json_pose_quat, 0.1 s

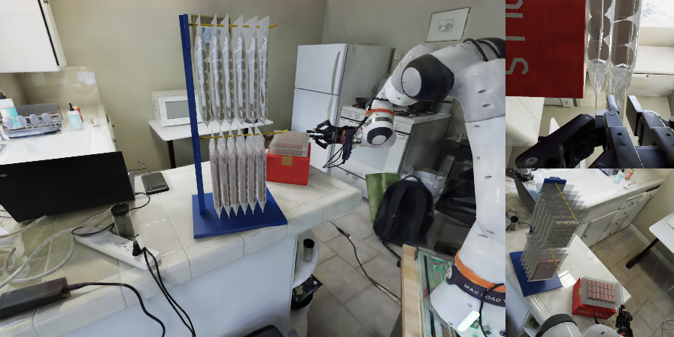R 583 -391 146, 95 30 0, 0 1 100, 16. Camera 264 652 466, 46 -78 -42, -86 -51 0
{"arm": {"position": [0.583, -0.391, 0.146], "rotation": [0.420, 0.417, 0.573, 0.567], "gripper": 0.016}}

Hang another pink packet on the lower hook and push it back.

{"arm": {"position": [0.582, -0.391, 0.148], "rotation": [0.415, 0.418, 0.571, 0.572]}}
